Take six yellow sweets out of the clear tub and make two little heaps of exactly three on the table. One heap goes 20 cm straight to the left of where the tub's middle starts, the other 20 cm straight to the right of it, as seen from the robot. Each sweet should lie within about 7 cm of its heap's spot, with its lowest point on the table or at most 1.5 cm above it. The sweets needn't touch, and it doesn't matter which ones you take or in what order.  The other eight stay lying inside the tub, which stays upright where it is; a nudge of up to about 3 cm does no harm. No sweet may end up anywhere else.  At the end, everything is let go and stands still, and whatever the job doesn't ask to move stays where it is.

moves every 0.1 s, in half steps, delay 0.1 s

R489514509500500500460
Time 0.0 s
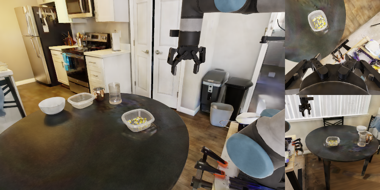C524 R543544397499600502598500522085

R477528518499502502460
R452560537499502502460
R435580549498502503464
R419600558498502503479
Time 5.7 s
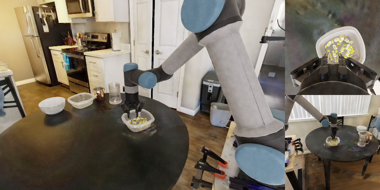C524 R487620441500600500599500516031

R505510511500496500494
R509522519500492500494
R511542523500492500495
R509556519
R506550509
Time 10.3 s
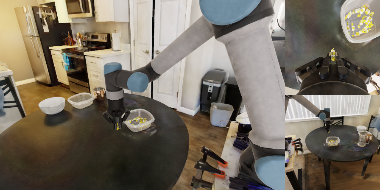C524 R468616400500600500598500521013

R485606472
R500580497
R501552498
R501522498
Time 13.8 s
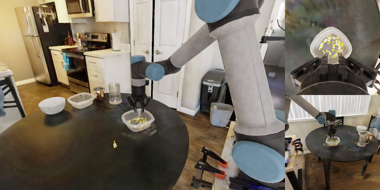C524 R496610441500600499598499478031

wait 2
R500512503502500501492
R502526504502500501492
R504558505500502500493
R507582505
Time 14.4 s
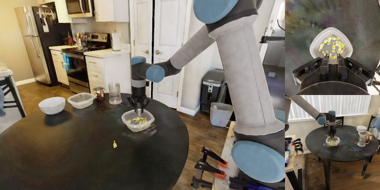C524 R496614442500600500598500478023

R506588502
R503576500
R502550497
R502532497
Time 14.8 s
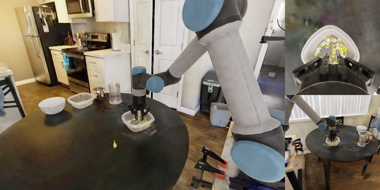C524 R496627443500600500597500477023

R503520495
R502520497
R502520497
R502520497
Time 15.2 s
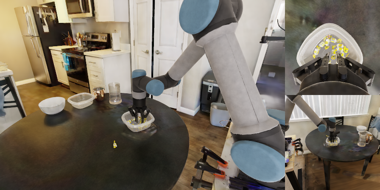C524 R497630443500600500597500477023

R502514497
R502510497
R502506497500500500495
R502506497500500500495
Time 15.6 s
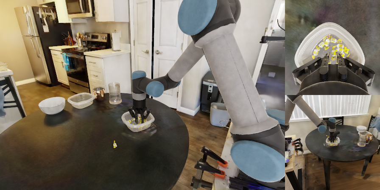C524 R497631443500600500597500477022

R502504497500500500491
R501502498498500499495
R501500498498500499483
R500500500500500500487
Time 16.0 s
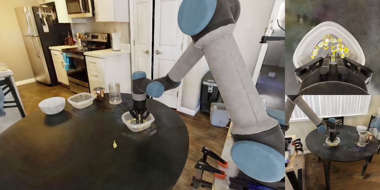C524 R497632442500600500597500477013

R500500500500500500487
R500500500500500500488
hold
hold
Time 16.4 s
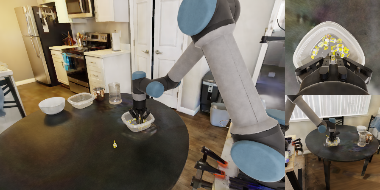C524 R497632442500600500597500477013

hold
R500486500
R500472500
R498436499
R497410500
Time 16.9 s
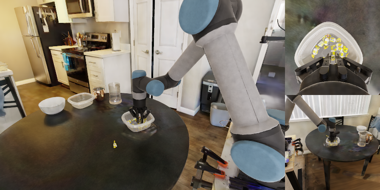C524 R497628442501600499597499477013

R477396476
R461404452
R456434441
R463460452
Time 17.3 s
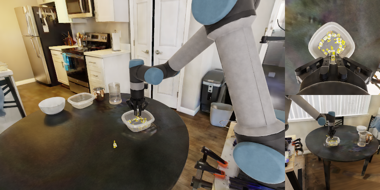C524 R493612435501600499597499477013

R477484474
R487490488
R496494499
R496494499
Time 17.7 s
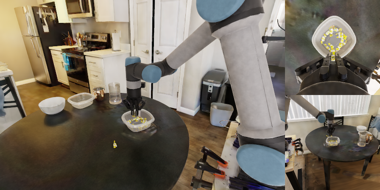C524 R490610432501600499597499477013

R497494500
R497496500
hold
hold
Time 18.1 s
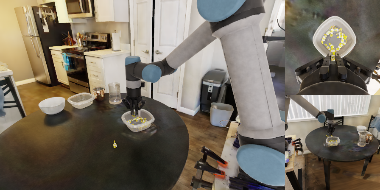C524 R490610432500600500597500477013

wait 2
R487500488
R476500475
R445502446
R428506426
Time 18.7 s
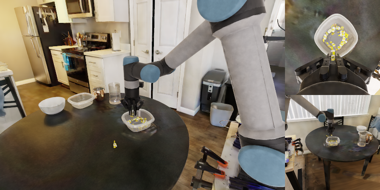C524 R485609428500600500597500477013

R407508406
R407508404
R402514400
R403520401
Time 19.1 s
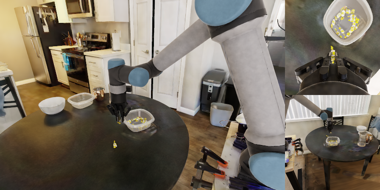C524 R468610411500600500597500477013

R421558419
R441590435
R470606466
R489596485
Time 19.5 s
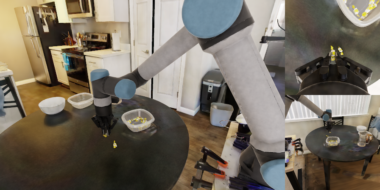C524 R455622398500600500597500477013

R503568500
R503546500
R503524500
R504518498
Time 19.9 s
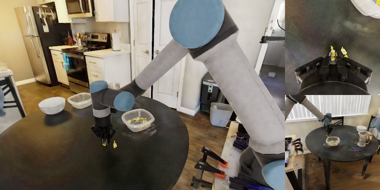C524 R455631398500600500597500477013

R504510498500500500514
R504508498498500499510
R506508499498500499510
R503508500
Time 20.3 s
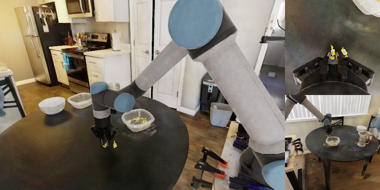C524 R455631398500600500597500477023

R504508501
R502504501
hold
hold
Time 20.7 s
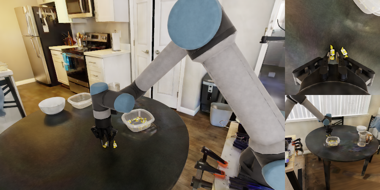C524 R455632398500600500597500477023

hold
R502484501
R502466501
R507426507502492501500
R511398513500482503500
R540394541500468507500
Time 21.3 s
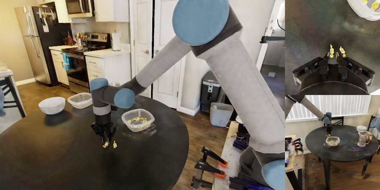C524 R457621399500600500598500482023

R565412561499460509500
R590448584499452512509
R596472589499448512509
R603492593499444512507
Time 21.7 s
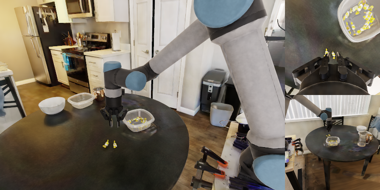C524 R471611412494600497599506510032

R600494594499444512500
R596496589497446510500
R592496585499450509500
R569496562499456509500
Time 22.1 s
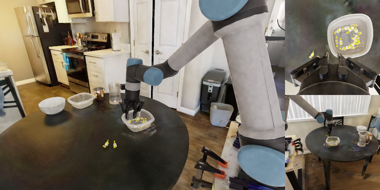C524 R489611428490599493589513543031

R549496545500462507500
R520496520499478504500
R509496509500492503500
R500496500
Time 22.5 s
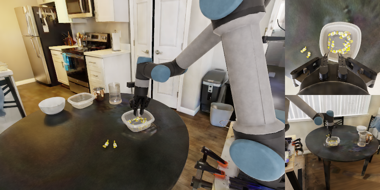C524 R495611434488599490580515557031

R500496500
R500496500
R500494500
hold
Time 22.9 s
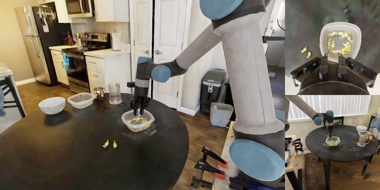C524 R495611434487599491580516557031

hold
hold
hold
R497514500500500500490
R494526501500502500490
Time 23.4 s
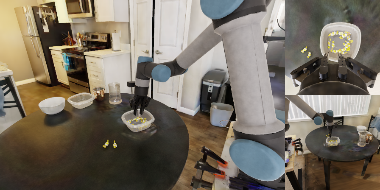C524 R495611434487599491580516557030

R490560500500502500491
R488582496
R487586493
R489572492
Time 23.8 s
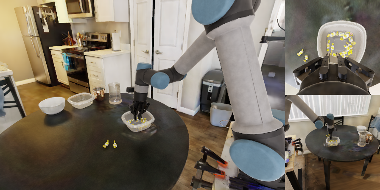C524 R493622434487599491581516556021

R491548491
R496532492
R497520493
R497520493
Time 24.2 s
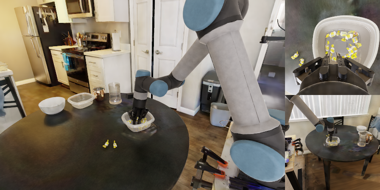C524 R492628434487599491581516556021

R497520493
R497518493
R494514501
R491510506
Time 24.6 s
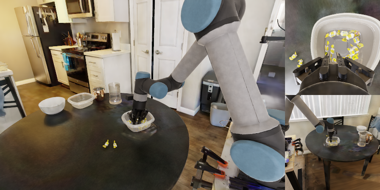C524 R492631434487599491581516556021

R494508505504500491500
R500508503509500484500
R504506501514500478500
R504506501514498480500
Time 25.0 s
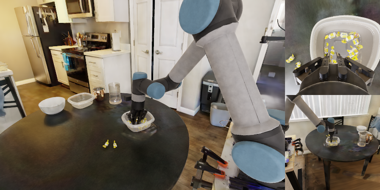C524 R492631435494600496582507557021

R501506498509498487500
R498506499503498495500
R498506499500500497495
R498506499498500499495
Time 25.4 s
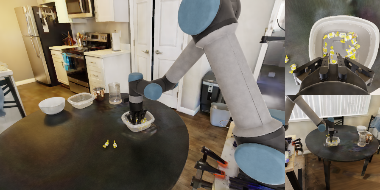C524 R492631435500600500582500557020

R498506499498500499491
R498504499
R500502500501500498485
R501500498500500500488
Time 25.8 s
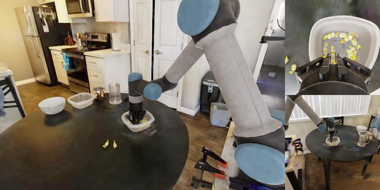C524 R492632435500600500582500557013

R501500498500500500488
R501500498500500500488
hold
hold
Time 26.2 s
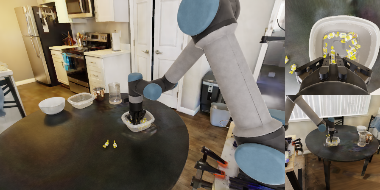C524 R492632435500600500582500557013

hold
R500490500
R500478500
R500450500
R499428502
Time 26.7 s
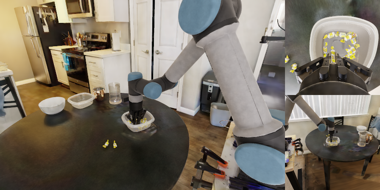C524 R492629435501600500582500557013

R493406495
R488396489
R481418482
R478448479
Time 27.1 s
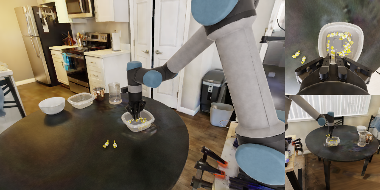C524 R491612433501600500582500557013

R483478486
R492486494
R496492502
R498494503
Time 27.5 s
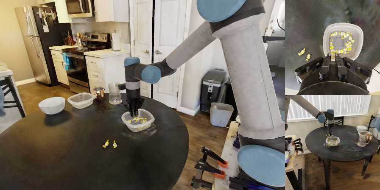C524 R489610431501600500582500557013

R498494503
R499494502
R499496502
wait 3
R488500482500484500490
R478500462500470500490
